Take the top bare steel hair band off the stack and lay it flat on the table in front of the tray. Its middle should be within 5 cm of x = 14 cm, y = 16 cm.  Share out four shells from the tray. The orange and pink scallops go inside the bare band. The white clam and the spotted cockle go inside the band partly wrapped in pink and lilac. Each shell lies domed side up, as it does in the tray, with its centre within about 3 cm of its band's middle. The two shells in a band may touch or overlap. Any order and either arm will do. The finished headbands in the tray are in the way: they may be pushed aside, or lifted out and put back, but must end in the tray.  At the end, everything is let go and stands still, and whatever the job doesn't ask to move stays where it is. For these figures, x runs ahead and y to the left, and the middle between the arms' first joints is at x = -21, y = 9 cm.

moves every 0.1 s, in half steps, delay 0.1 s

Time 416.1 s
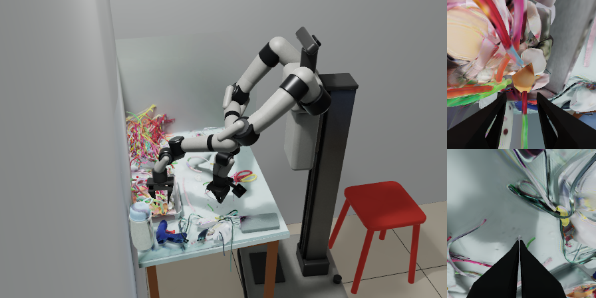C535 R495813610500600500445499417002e513736694 L438806599502597474600500509045e517719596

R506532497500498500500
R508532501
R506524501
R504514498
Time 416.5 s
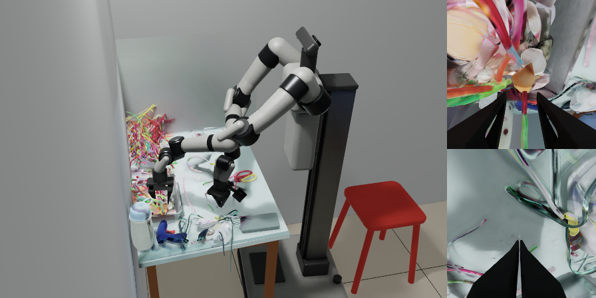C535 R495819610499600500445499416002e514738693 L438806599502597474600500509045e517719596

R504508498
R504504498
hold
R502502500500498498520
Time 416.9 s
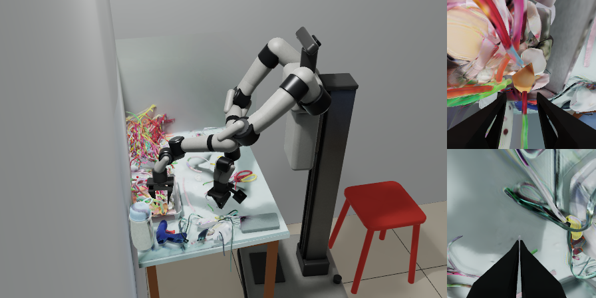C535 R495820610499600500445499416002e515739693 L438806599502597474600500509045e517719596

R502502500500498498520
R502502500500500500513
hold
hold
